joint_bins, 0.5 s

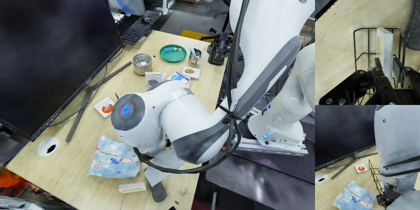R joints 8 16 34 -125 -15 126 85, 383 318 121, -13 -18 -97, 56 80 -22, 24. Camera 320 497 684, 23 -53 -82, -92 -39 0

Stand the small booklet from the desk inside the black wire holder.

125 143 134 158 132 103 63 124
